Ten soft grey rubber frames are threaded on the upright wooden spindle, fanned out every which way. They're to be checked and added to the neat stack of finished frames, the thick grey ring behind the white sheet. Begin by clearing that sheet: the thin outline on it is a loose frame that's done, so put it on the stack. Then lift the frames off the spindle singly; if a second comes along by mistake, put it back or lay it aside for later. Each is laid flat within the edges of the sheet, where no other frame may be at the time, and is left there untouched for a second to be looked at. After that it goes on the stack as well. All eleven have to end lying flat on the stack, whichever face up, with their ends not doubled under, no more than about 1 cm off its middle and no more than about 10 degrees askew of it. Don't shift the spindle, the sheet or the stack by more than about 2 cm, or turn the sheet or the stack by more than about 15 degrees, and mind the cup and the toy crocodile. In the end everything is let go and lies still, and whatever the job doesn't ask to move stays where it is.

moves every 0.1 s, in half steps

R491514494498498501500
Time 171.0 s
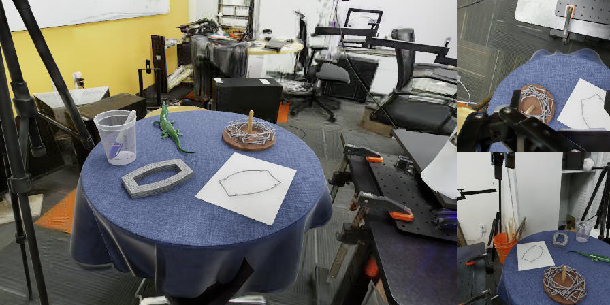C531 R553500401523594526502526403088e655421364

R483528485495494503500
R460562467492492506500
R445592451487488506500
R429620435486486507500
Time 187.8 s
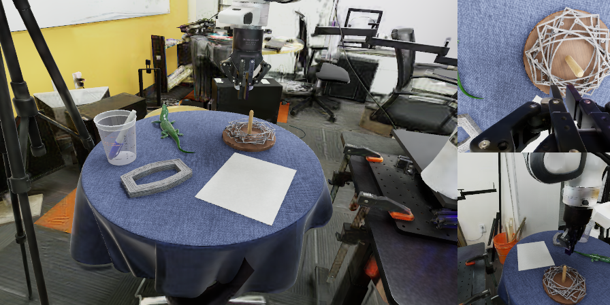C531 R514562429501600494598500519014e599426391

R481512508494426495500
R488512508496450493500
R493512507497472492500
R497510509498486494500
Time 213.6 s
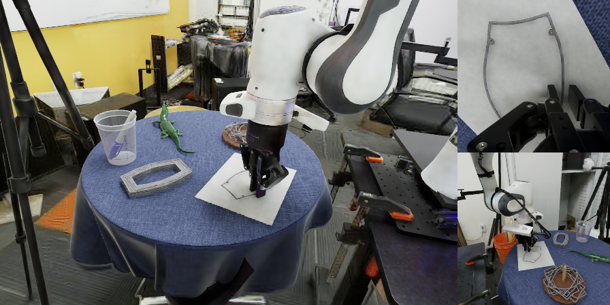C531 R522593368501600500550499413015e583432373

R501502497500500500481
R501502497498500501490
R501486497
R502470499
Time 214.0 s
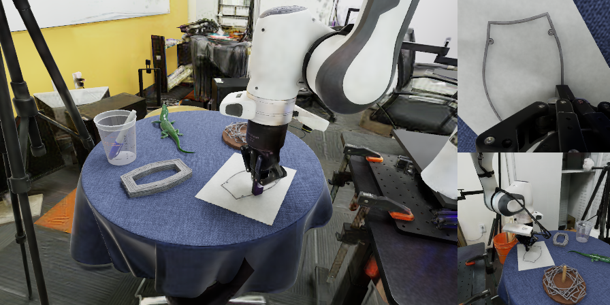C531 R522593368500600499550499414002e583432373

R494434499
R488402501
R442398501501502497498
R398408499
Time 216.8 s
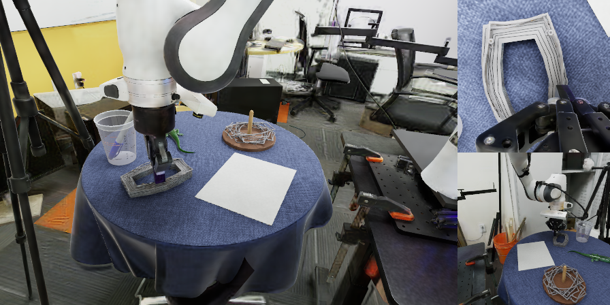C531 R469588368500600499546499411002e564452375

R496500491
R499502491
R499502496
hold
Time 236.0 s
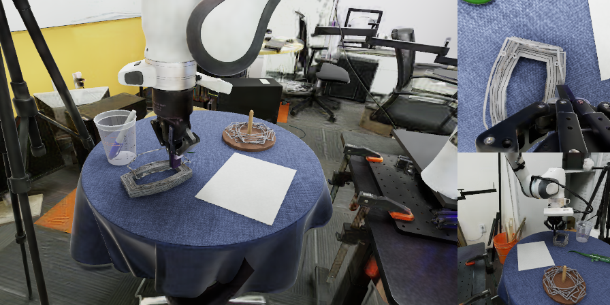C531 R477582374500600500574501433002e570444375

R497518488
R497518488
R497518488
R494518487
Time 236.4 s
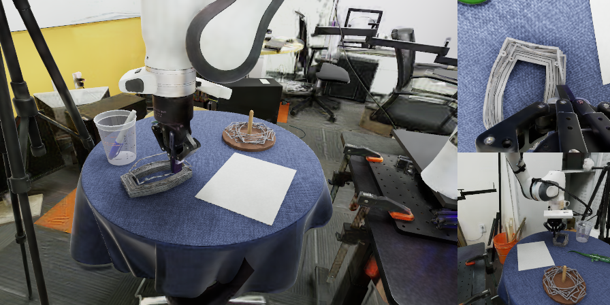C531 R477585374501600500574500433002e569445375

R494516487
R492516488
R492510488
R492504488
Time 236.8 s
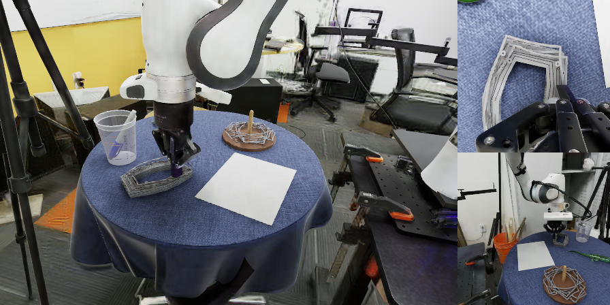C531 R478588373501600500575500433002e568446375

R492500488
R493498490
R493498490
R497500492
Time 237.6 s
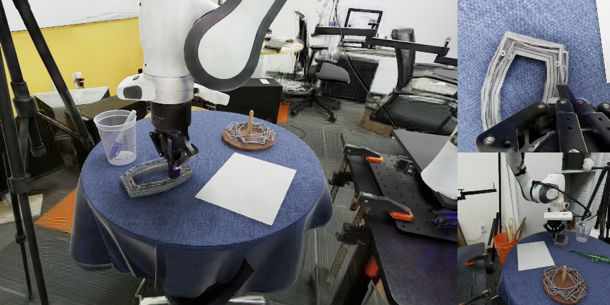C531 R476588372500600500575500434002e567447375

hold
hold
R503500501499500498514
R503500501499500498512
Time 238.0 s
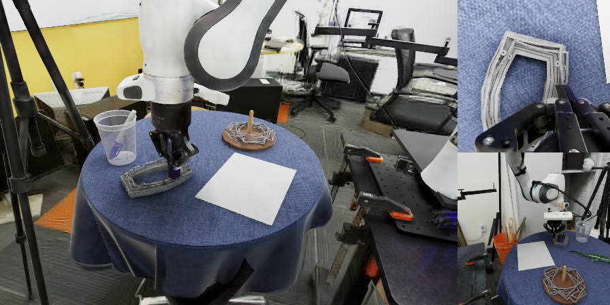C531 R476588372500600500576500435008e567447375

R503500501499500498510
hold
R503484501
R503468501
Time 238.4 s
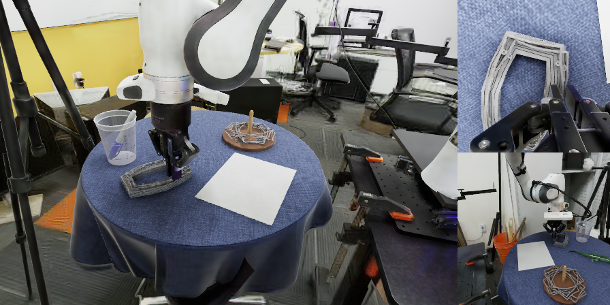C531 R476587372500600500576500435014e568446375

R511434517499512498500
R524404532499524496500
R551386574500546493500
R576382608500562490500
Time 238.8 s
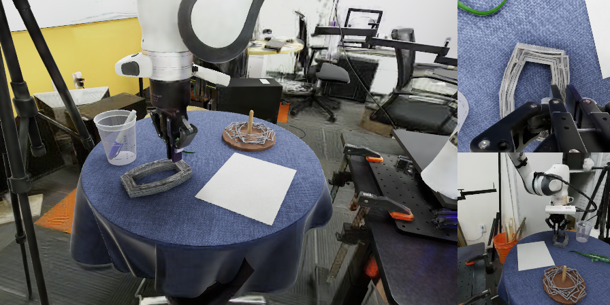C531 R477577379502600499567498426014e572442376

R600400637502578489500
R616418649502588489500
R621442650501598487500
R623460646501602487500
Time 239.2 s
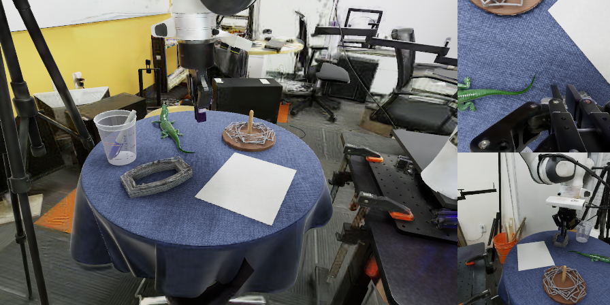C531 R489566404508600499530496405014e581434381

R615476634501604487500
R606488624501604487500
R585494592501598487500
R565496564501592487500
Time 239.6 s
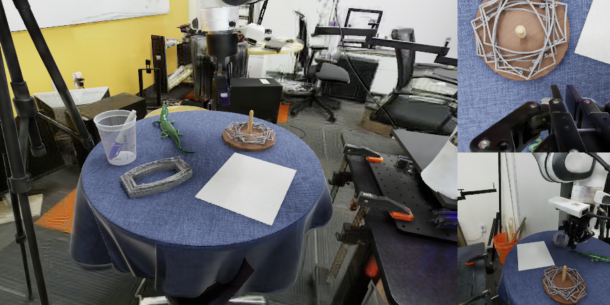C531 R503564425513599495480497402014e585432385

R545496535500578490500
R528494517500568490500
R518494505500546493500
R510494500499528496500
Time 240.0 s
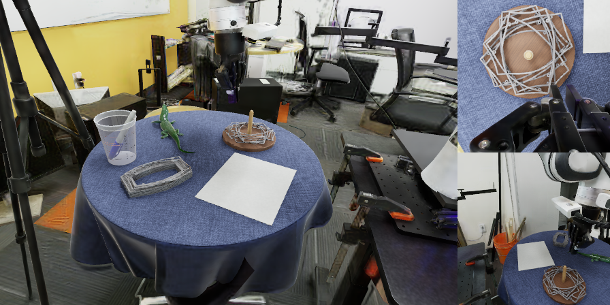C531 R507564430514599491453499412014e586432387

R505496497501518497500
R505496497499512498500
R505496497499510498500
R505496497499508498500
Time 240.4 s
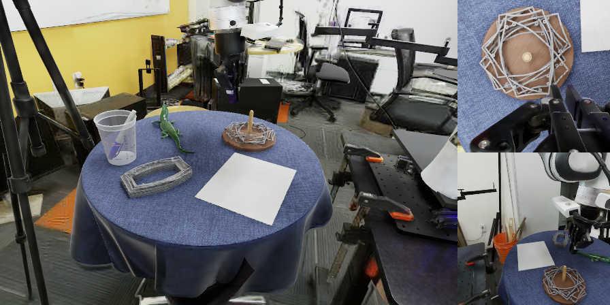C531 R508564429514599490449499414014e586432387

R505496497499506498500
R503496498
R502496499
hold
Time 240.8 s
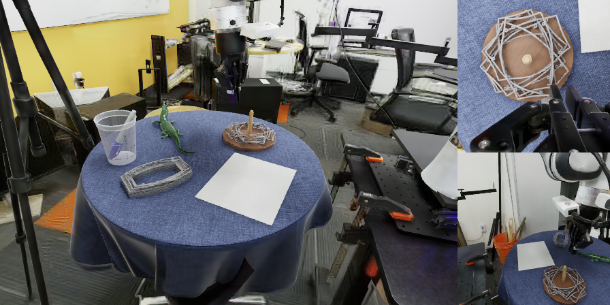C531 R508564429515598489447499415014e586432387

hold
hold
hold
hold
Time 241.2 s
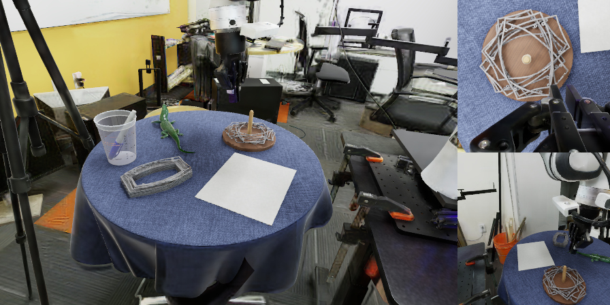C531 R508564429515598490447499415014e586432387

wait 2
R505518497
R508538494
R513570491
R513600491
R509606492
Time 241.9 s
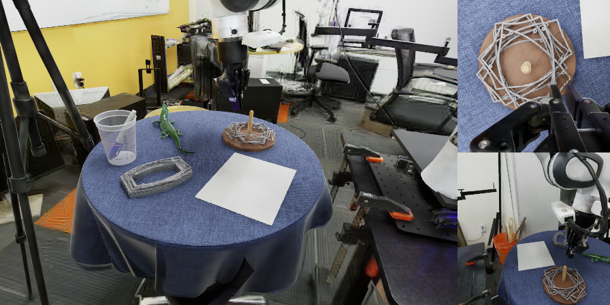C531 R510571428516598489446499416014e584434387

R507602493
R503584493502496503500
R499566496503496505500
R498550497502496506500
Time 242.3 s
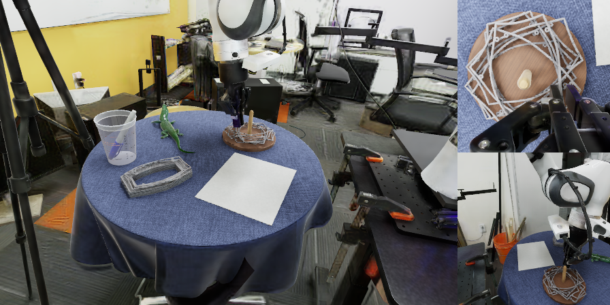C531 R512582427517598490446500416014e579438388

R496540498502496506500
R496530498501496504500
R496522498501496504500
R494518499499496506500
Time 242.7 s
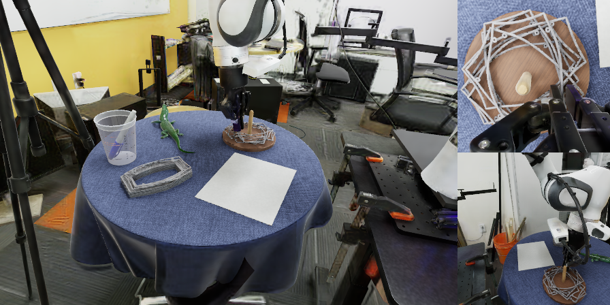C531 R512584427517598490446500416014e578439388

R494516499500496507500
R494516499500496507500
R496516501501494504500
R499516498
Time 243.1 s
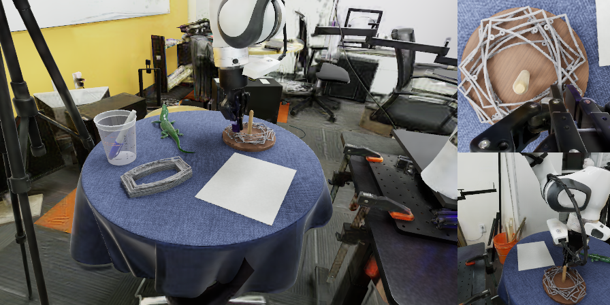C531 R512585426515598490447500415014e578439388

R498512501
R499506503
R501502504
hold
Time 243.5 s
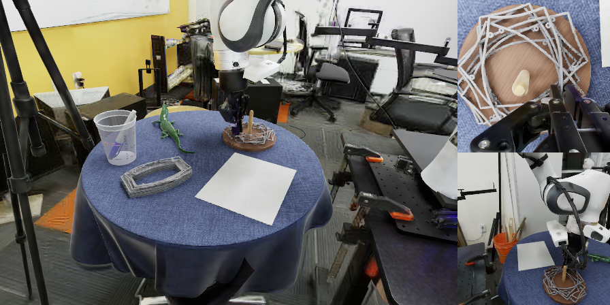C531 R512586427515598490448499415014e577440389

hold
hold
hold
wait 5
R500496500500500500486
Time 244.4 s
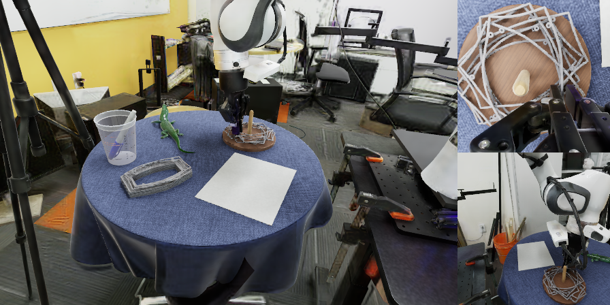C531 R511586427515598490448499415012e577440389

R500496500500500500486
R500496500500500500490
hold
R500484500
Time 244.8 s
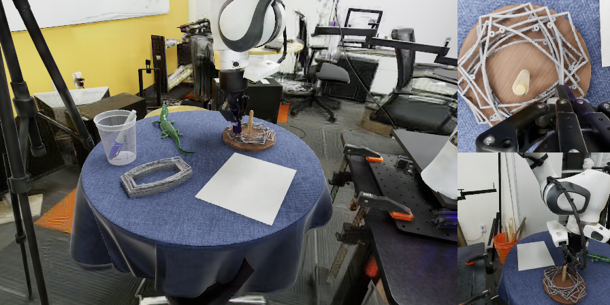C531 R511586427515598490448499415002e577439389

R500472500
R503444501501500502498
R506420498502500503498
R512396497506500508498
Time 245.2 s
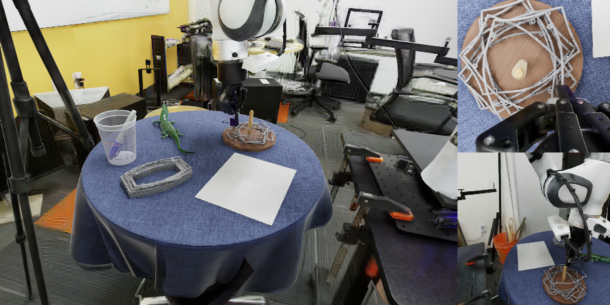C531 R508579427511599491448498414002e581436388

R521382495512502514498
R527402494514502517498
R529426490515502519498
R528462488512502514498
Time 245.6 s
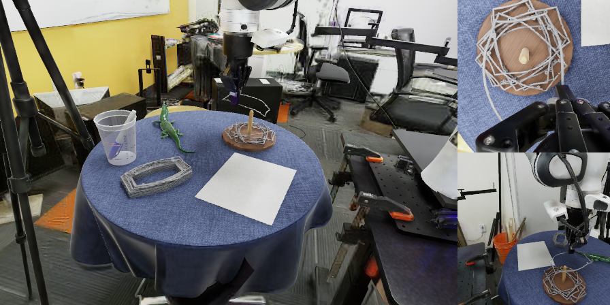C531 R509564428502600496449498414002e591428385

R524486489507502507498
R519500492506502501498
R513506498
R510506500
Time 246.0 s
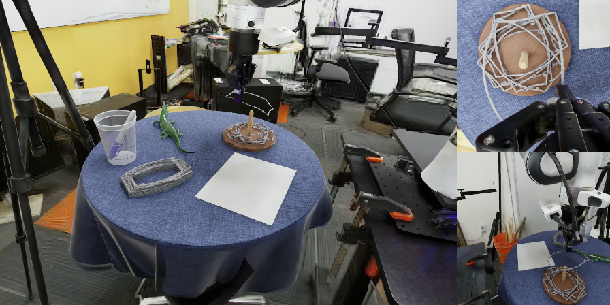C531 R510563427500600498449498414002e595426384

R508506502
R507504500
R504502499
hold
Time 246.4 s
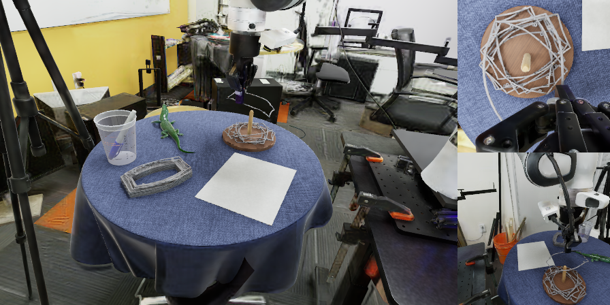C531 R511564427500600499448499414002e595426383

hold
hold
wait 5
R502500482500488500498
R504500463500474500498
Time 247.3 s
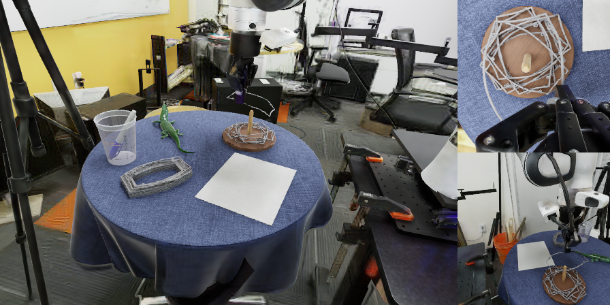C531 R512564426500600500450500413002e595426383

R510500418498454501498
R512498383498440501498
R520502351498426501498
R525504333498418501498
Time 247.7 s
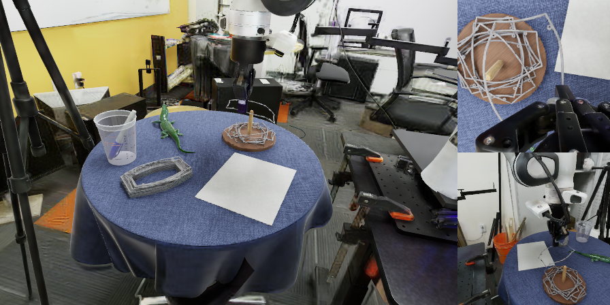C531 R513565409501600500477500403002e598424379

R526524332498414501498
R528544338499414503498
R526572349499418503498
R524592361498422501498
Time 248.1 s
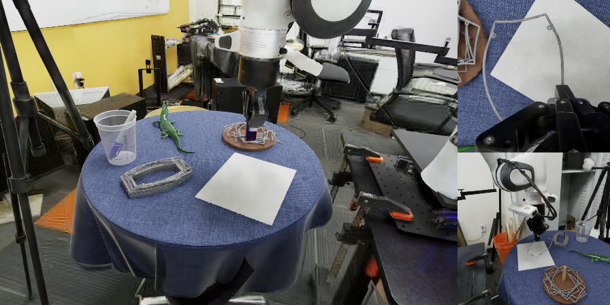C531 R517571383500600500519500402002e599423374

R518604384498432501498
R508612405497442499498
R499602442499460498498
R493590468499478498498
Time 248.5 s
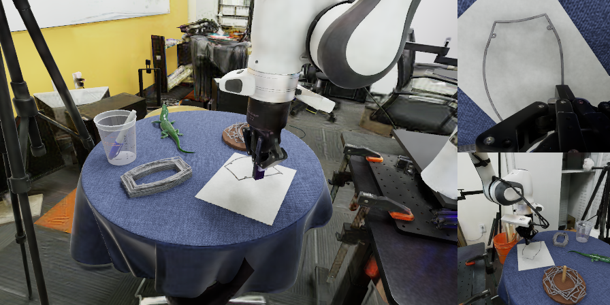C531 R521584368500600500544500410002e591427371

R488568489499488498498
R480552499498494501498
R478532503
R479522505
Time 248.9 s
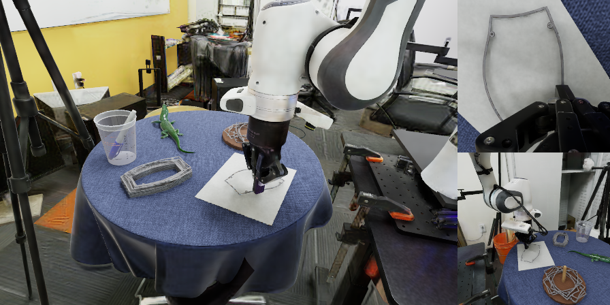C531 R522590366500600499546499411002e585431371

R479514505
R482512505
R482510505
R482512505
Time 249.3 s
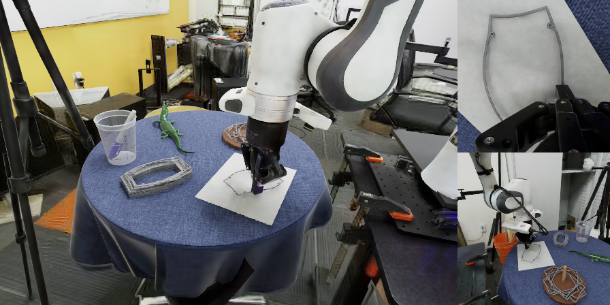C531 R521591366500600499547499412002e584431371

R485512506499496498521
R492510506499498498521
R496506505499500498518
R498502501499500498509
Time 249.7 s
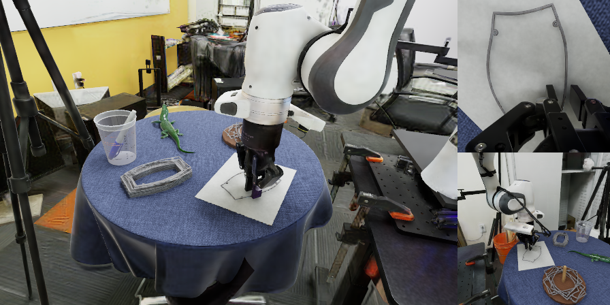C531 R519593367500600499548499412023e582432371

R502478499
R503456498
R513448498
R523444501499498498500
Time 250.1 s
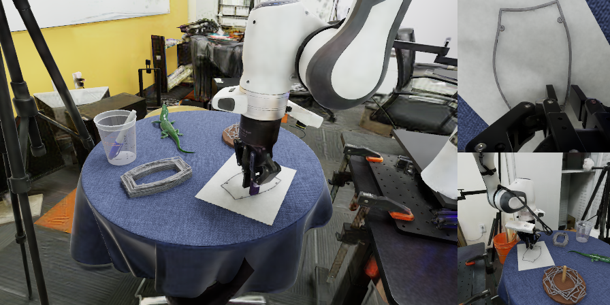C531 R518590368500600499549500413023e584432372

R527454501
R529468500
R529478497
R527484494
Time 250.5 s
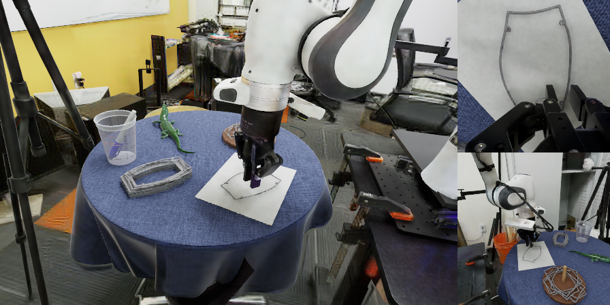C531 R518587369499600499550500413023e587429372

R524484493
R523484491
R520484494
R514486495
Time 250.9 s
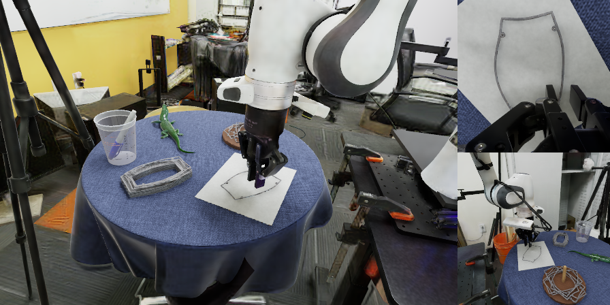C531 R520586368500600499549499413023e588428372

R507492500
hold
hold
R497504499
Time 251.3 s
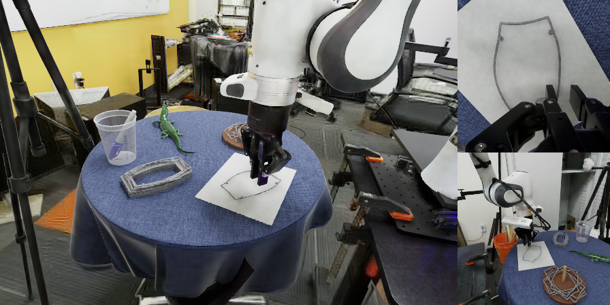C531 R521585368500600499549499413023e590428372

R497504499
R496504498
R497504499
R497504499
R497504499
R497504499
R497504499
R498518497
R498532494500502500500
R496542493500504500500
R491546494
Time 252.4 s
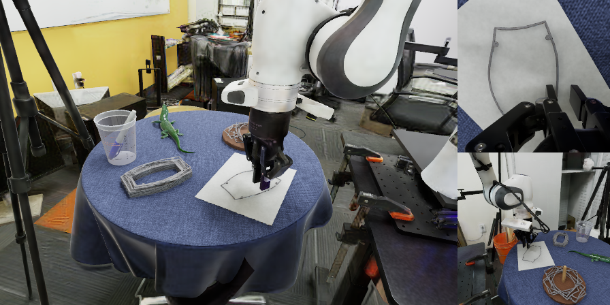C531 R523588368502600498549497413023e588429372

R487542495502506503500
R485536496502504503500
R483524497503504505500
R483514500502504506500
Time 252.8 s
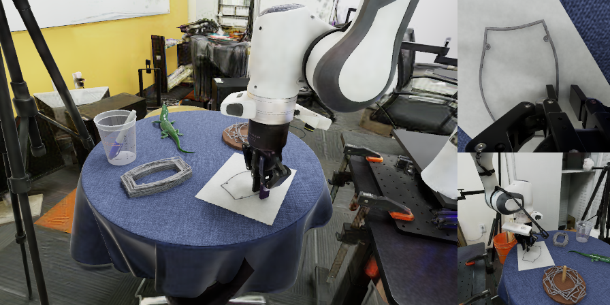C531 R523593367503600498548497413023e584432372

R484506501502504506500
R487502502503504505500
R487500502503504505500
R487500502503504505500
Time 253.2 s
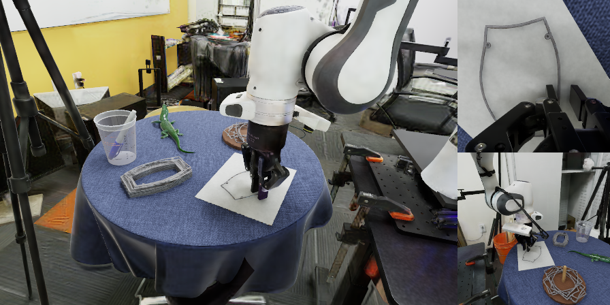C531 R522593367502600498548497412023e583432372

R488502501
R494502502
R497504502
R499502503
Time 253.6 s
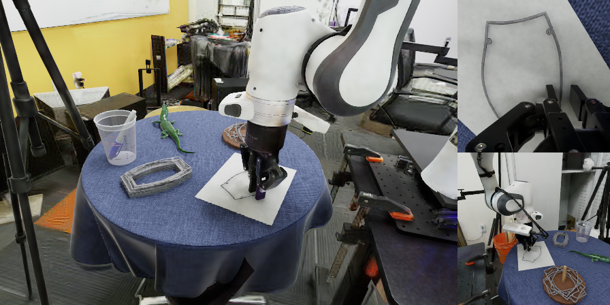C531 R521593367501600499547499412023e583432371

hold
hold
hold
R500500500500498500477
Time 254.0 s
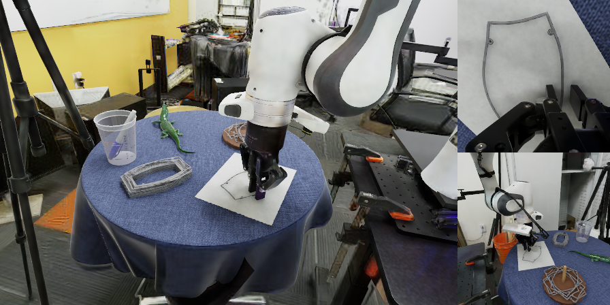C531 R521593367501600499547499412021e582432371

R502500499500500500477
R502500499500500500481
R502500499500500500491
R502484499
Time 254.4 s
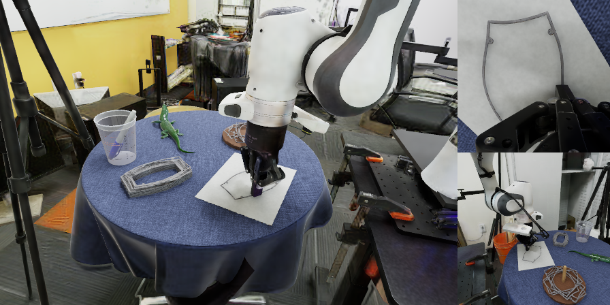C531 R521593367500600500547499412002e582432371

R502470499
R496432498
R494398499
R448390499
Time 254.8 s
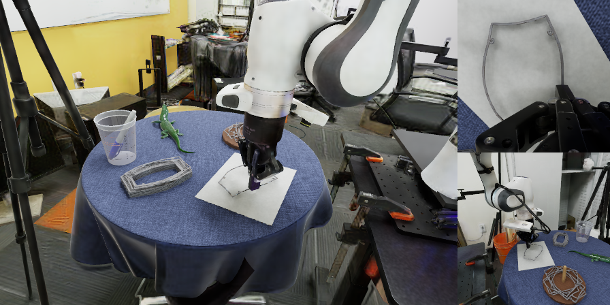C531 R518587367499600500547500412002e586430371

R406394496
R361426498
R334462497497502495498
R320492494496502493498
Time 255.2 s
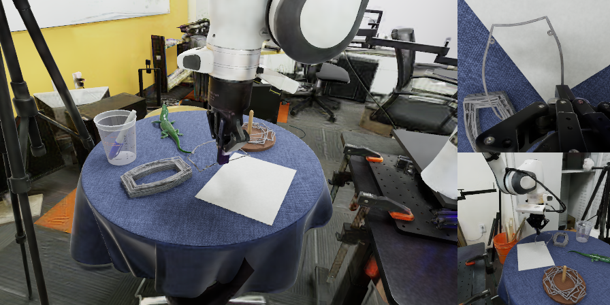C531 R499574368497600502547503412002e587430371

R310514494494502492498
R330528492494502492498
R352532492494502492498
R397534490493502493498
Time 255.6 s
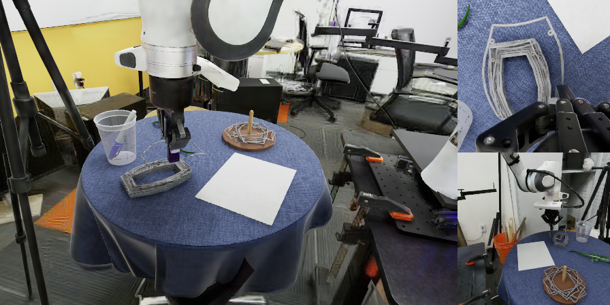C531 R477575368498600502546503411002e574439371

R434532489494500495498
R466528489494500495498
R485524488494500495498
R495520489494500495498
